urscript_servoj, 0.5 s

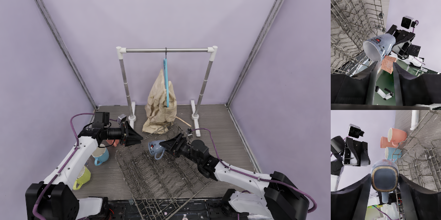R joints 42 70 30 31 -6 76, 251 2 215, 64 75 -16, 7 -27 -96, 54. L joints -4 77 63 -38 61 -43, 268 126 256, 23 -89 -39, 13 -37 92, 31. Camera -90 10 851, 68 -3 -73, -4 -100 0
servoj([0.7395, 1.2283, 0.5277, 0.5346, -0.1059, 1.3248]) # right
rq_move(100) # right
servoj([-0.0785, 1.3526, 1.1045, -0.6670, 1.0658, -0.7468]) # left
rq_move(165) # left

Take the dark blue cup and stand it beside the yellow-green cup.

servoj([0.7838, 1.1679, 0.4840, 0.6461, 0.0278, 1.5205]) # right
rq_move(216) # right
servoj([-0.1194, 1.3026, 0.9474, -0.1556, 1.2339, -1.0861]) # left
rq_move(164) # left
